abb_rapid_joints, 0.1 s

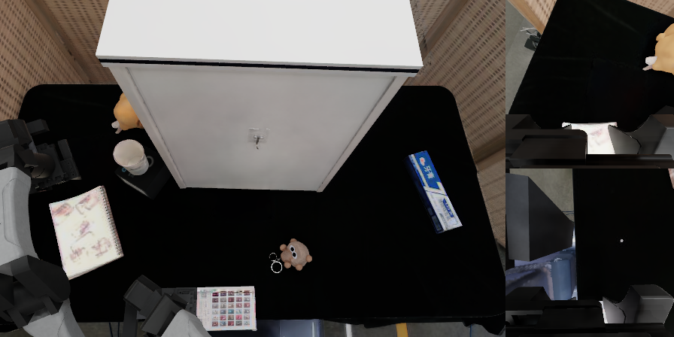R joints 64 128 98 -54 -4 -34, 193 119 15, -2 13 -99, 99 15 0, 53. L joints 30 142 135 -61 0 0, 460 511 70, 32 19 -93, 50 -87 -1, 73. Camera 239 -1 906, 36 2 -93, 13 -99 3
T_ROB_R: MoveAbsJ [64.4,127.8,98.4,-54.3,-4.0,-34.0], vmax, fine, tool0;
T_ROB_R: g_MoveTo 53.1;
T_ROB_L: MoveAbsJ [29.6,142.4,135.5,-61.4,-0.4,-0.1], vmax, fine, tool0;
T_ROB_L: g_MoveTo 73.3;

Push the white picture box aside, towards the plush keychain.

T_ROB_R: MoveAbsJ [62.8,123.2,91.9,-51.7,-4.5,-37.5], vmax, fine, tool0;
T_ROB_L: MoveAbsJ [29.9,146.6,137.7,-62.7,-0.4,-1.2], vmax, fine, tool0;
T_ROB_L: g_MoveTo 74.0;
